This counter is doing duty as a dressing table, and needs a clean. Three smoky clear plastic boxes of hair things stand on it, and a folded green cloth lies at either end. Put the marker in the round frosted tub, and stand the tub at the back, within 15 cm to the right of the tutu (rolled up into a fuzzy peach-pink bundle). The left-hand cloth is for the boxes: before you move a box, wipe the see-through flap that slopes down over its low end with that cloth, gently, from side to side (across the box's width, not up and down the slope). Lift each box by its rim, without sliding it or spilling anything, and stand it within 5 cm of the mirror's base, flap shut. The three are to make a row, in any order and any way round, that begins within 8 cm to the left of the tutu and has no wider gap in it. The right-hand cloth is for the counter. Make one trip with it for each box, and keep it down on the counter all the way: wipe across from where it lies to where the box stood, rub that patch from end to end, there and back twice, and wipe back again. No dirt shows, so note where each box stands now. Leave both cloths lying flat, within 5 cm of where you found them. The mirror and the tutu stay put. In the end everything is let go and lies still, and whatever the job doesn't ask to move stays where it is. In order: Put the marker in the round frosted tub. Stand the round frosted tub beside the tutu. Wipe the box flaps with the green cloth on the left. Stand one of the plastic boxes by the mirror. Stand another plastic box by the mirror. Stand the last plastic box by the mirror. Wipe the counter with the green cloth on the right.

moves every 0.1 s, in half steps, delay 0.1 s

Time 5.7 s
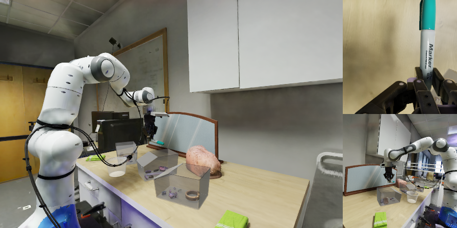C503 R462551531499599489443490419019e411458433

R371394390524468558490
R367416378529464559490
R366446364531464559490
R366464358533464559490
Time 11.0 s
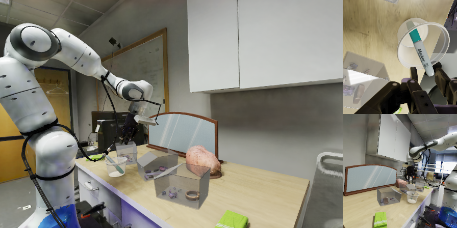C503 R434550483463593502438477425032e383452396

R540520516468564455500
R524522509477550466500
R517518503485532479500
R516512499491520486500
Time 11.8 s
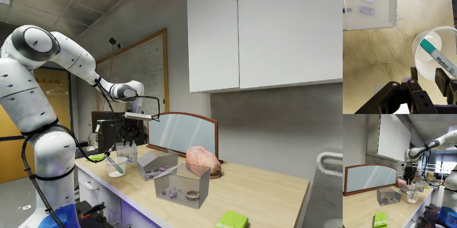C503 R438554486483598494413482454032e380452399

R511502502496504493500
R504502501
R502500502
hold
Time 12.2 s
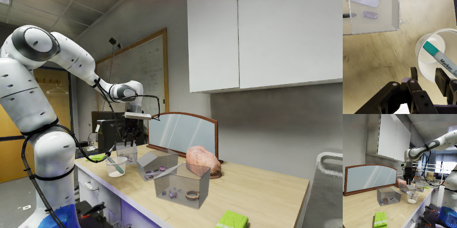C503 R439554486486599492411484457032e379452399

hold
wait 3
R504506507504500499500
R507512513505500497500
R502542512505500497500
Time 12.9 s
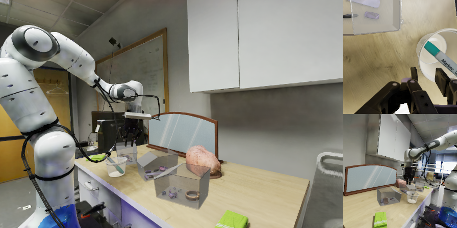C503 R440554486487599493411485457032e379452399

R496570509506500499500
R485592499
R478602492501500504500
R471588490499500506500
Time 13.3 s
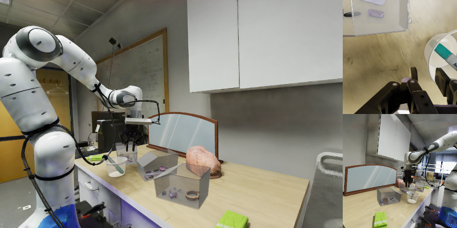C503 R440565486490599495411489456032e381452401

R469572490497498507500
R472548494499500506500
R475530497499500506500
R480516502
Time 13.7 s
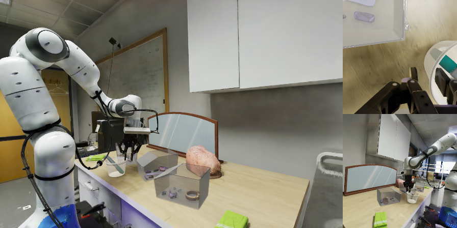C503 R438574484488599492411486456032e384451404

R483508506
R485506507503500504492
R485506507503500504492
R485506505503500504470
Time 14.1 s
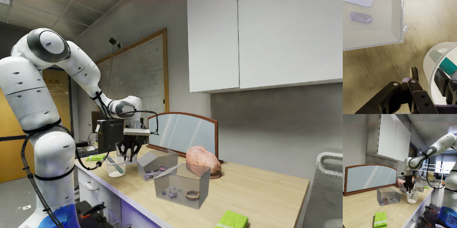C503 R438575484488599492411485456024e384451404

R487506505503500504476
R487504499501500504479
R489502494499500504490
R485488489497500507493
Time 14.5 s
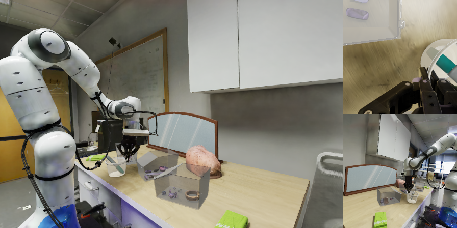C503 R437575484487599492411485456006e384451404

R480472482493500507493
R477434476492500510493
R479398478491500508494
R489356486495502505494
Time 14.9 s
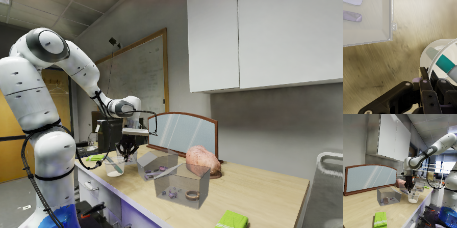C503 R435573482484598489412481456006e383451403

R496330491
R521320492501512496494
R543322491500522492494
R586348482499544486494
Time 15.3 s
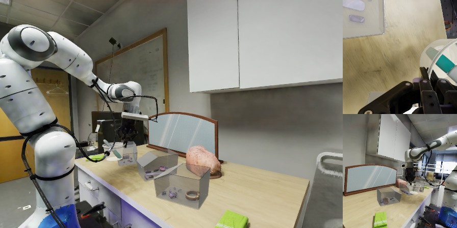C503 R435551482484598490411481459006e378452397

R621372475499562484494
R650410463497580484494
R664438456495588487494
R670462453494594491494
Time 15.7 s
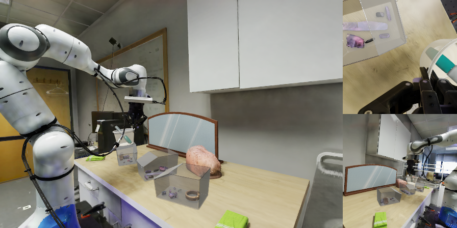C503 R455532479492600497400492495006e377453397

R675480456496596493494
R677490457496598493494
R677494457497598495494
R677496455497600495494
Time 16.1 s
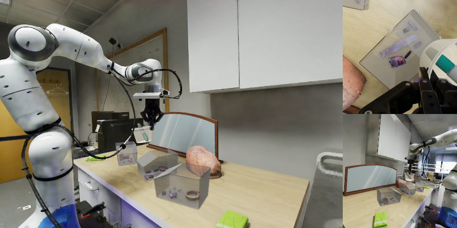C503 R476530473495600500408496539006e383451402

R677496455499600496494
R677496455501600496494
R676496453502598498494
R676496453502598498494
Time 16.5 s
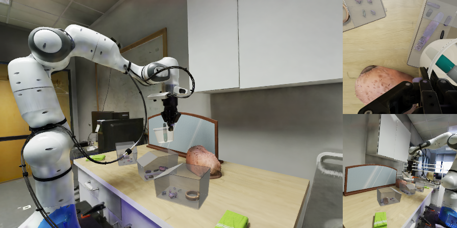C503 R501531466499600503439497579006e396451407

R678496453502598500494
R679498455504600501494
R681498454504600501494
R682502454506598501494
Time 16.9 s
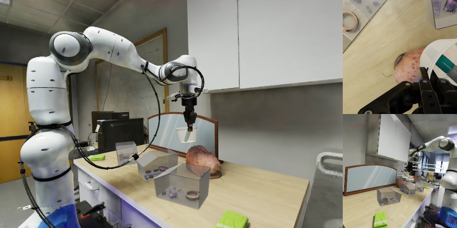C503 R525531459502600506486494599006e412453410

R683504456509596502494
R684510460510594500494
R684516462512592500494
R673534468514580497494
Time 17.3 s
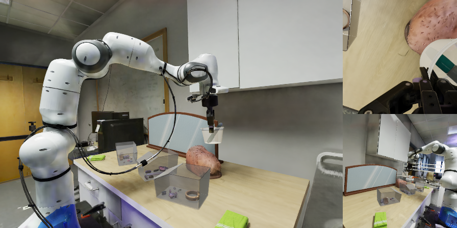C503 R549533452507599508535490593006e429459413

R662552473516570497494
R629580480511550496494
R597598486507536496494
R560616492504520499494
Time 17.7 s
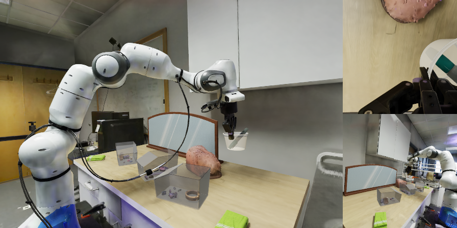C503 R572545447514598511565482574006e444470415

R534624495502510502494
R513622495500506502494
R498618492501504504494
R490598490
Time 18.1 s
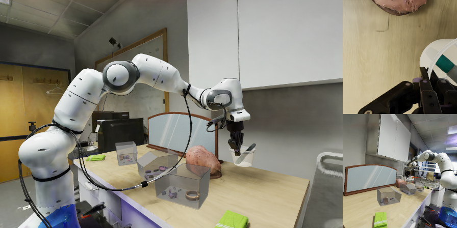C503 R576564447514598511568482571006e451476416

R486578491499502506494
R486550491
R486530493
R491514494
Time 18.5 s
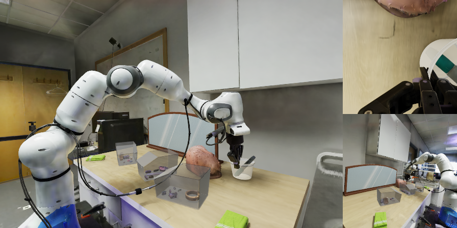C503 R575575447512599511569483570006e453478417

R490510492
R490508492
R490508492
R488508492
R488508492
R488508492
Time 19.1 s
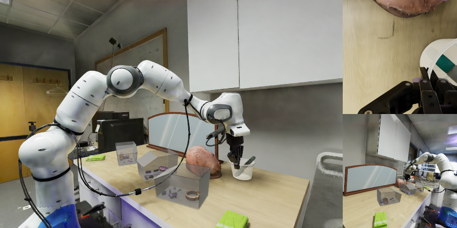C503 R575575447512599512570483570006e453478417

R490508492
R490508492
R490508492
R490506492
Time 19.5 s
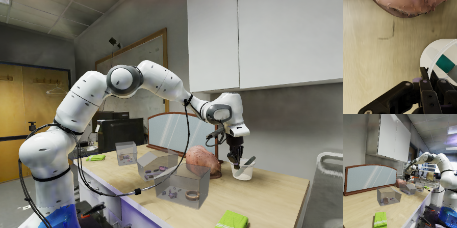C503 R575575447512599512570483569006e453478417

R491506494
R493506495
R495506495
R495506497
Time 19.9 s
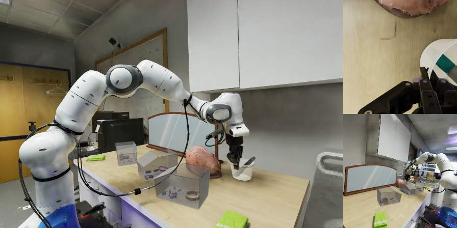C503 R574575446512599511570483570006e453477417

R495506497
R495506497
R495506497
R495506497
R495506497
R495506497
R496506499
R496506499
R496506499
R496506499499498504514
R495506497499498504514
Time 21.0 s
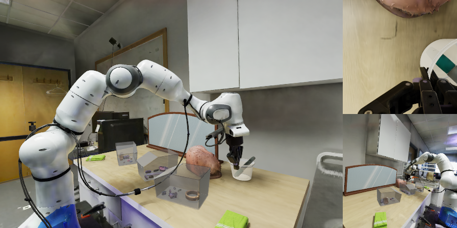C503 R574575446512599511570483570006e453477417

R491500498499498504525
R498486500500498502516
R500446500500498502511
R500414498500498502506
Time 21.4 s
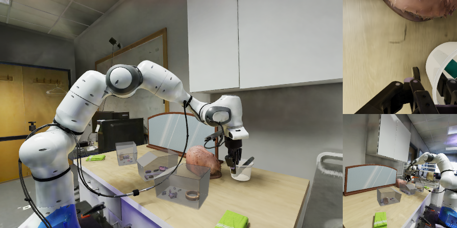C503 R570578445508599510569487571032e452477417

R496366499500494498500
R494332501499490494500
R471320516498474488500
R449324531495458485500
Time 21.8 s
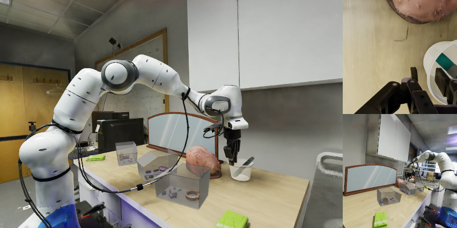C503 R568565444507599511567487573032e448473416

R411360553492440483506
R378396570491428486506
R349434578489420488505
R333456580489416488500
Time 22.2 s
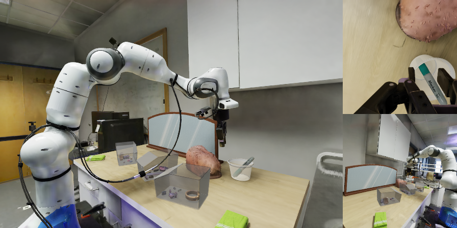C503 R554546454509599511536487592038e433462415

R328470576489414488506
R327474573489412486506
R329476570491412486506
R331476572491412486500
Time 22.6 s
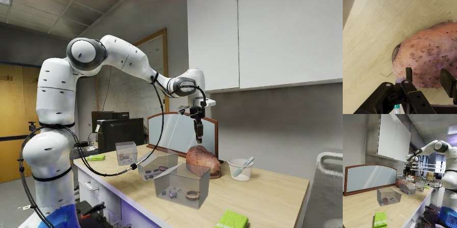C503 R530546466505599510497491600044e418455413

R335476571493412485507
R339474572493412485507
R341474572495412485505
R344474573495412485500
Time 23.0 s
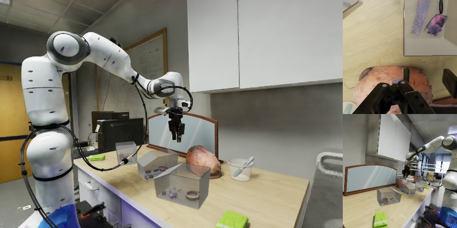C503 R499547479502600507448495585052e401451410

R346472575497412484506
R346472577497412486506
R347472579498412488505
R347472581500412490500
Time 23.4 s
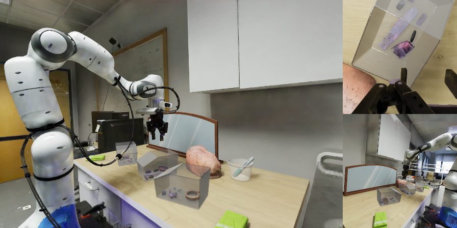C503 R477548488502600504418499557058e391451406

R346472583500412492507
R346470583498412492507
R346470583499412494505
R346470585499412494500
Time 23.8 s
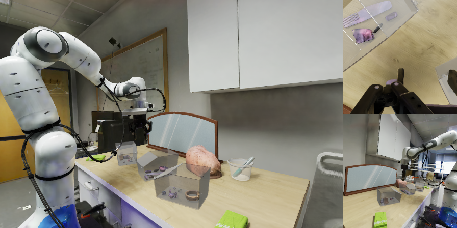C503 R448548501502600502400502509065e385451402

R346470587499412496506
R347470591499412496506
R348470595499410496506
R347468601500410498500
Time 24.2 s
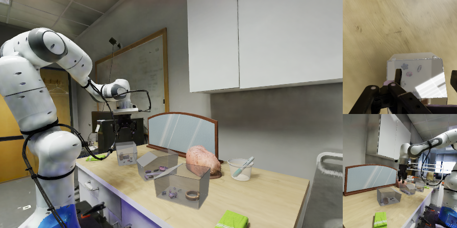C503 R424549510503600501407503463071e383451401

R347470609500410500507
R348472615498410500507
R351480619498412500505
R356488622500414498500
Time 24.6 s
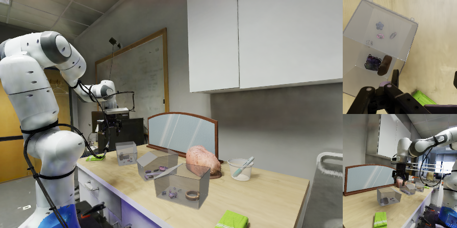C503 R403548520503600501430503429078e384451404

R360502623500418498510
R362516624502420500510
R368534623502426502510
R372548620505430503500
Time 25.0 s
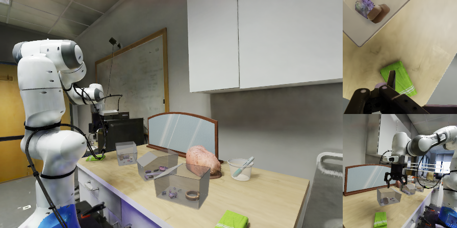C503 R381553530505600499466501406087e388452416

R380560613504440507500
R387568605504446509500
R406554589504460509500
R422540575502472510500
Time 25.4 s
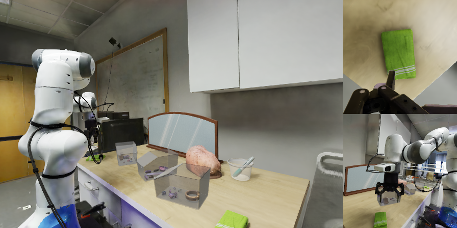C503 R363567539504600498499498400088e392456432

R448510564504486509500
R465488560507492507500
R479472555509496506500
R482466553511498504500
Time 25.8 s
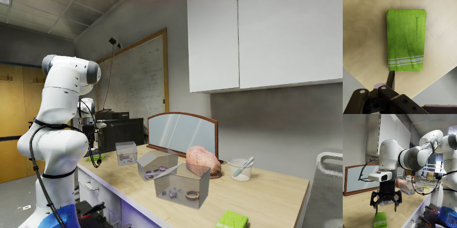C503 R359573541502600495505495400088e394459440

R483466548511500504500
R485468546511500504500
R488474539509500502500
R492484528
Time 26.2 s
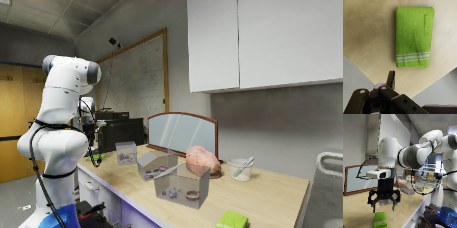C503 R357570545501600499506499400088e394459441

R497494517
R499500506
hold
hold
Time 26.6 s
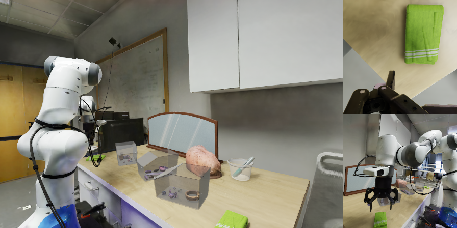C503 R357569548500600500507500400088e394460442

R501500496
R501498496
R501498496
R501498496
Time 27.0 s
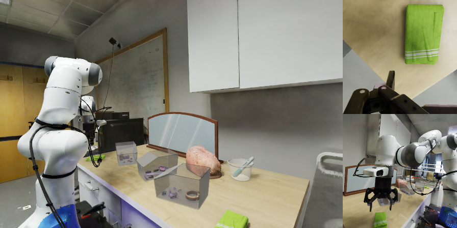C503 R357569548500600500506500400088e394460442

R503498495
R503498495
R503498495
R502504502502500500500
R502512508504498499500
R502540508
R502568508504498501500
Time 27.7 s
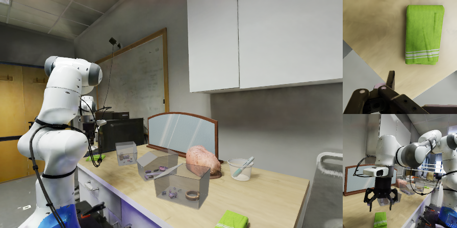C503 R357569548501600501506501400088e395461443

R500592500
R501604496
R500590492498500500500
R498572492
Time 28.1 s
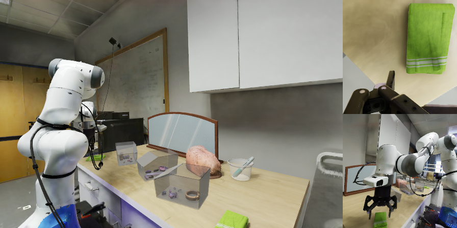C503 R358582547500600501507501400088e396463446

R497546495498500500500
R495528497
R496516499
R496510501
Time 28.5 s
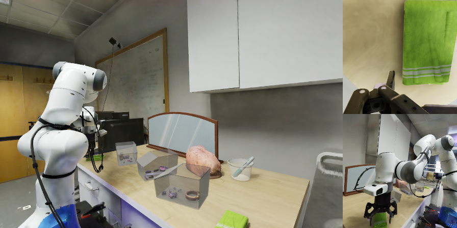C503 R357587546500600499507499400088e397465449

R498510500500500500460
R498510500500500500460
R498510500500500500460
R498508498500500500460
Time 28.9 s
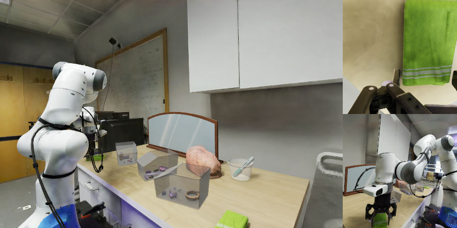C503 R357587547500600500507500400069e397465449

R497502496498502500460
R498498492496502501460
R496472489496504503460
R495446487495506503490
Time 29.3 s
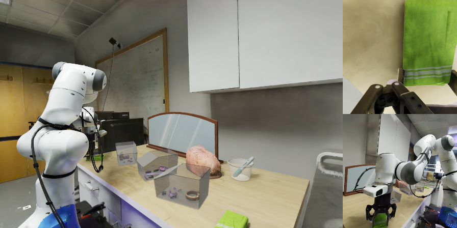C503 R357587547500600500507500400064e396464449

R501400484497510507490
R507356482501514506490
R520320479508522509490
R534302475512526510490
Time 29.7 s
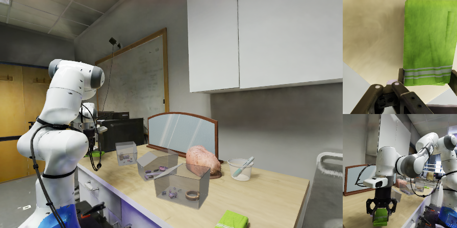C503 R356574547496600502497502400064e394460441

R555302468519536514490
R572312461524544517490
R602342448529558521490
R624368438533568524490
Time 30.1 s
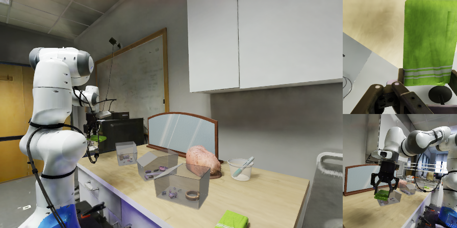C503 R362548548488598514476511404064e390454424

R647410429537576529490
R659444418536582533490
R663482409530584539490
R664504403527584543490
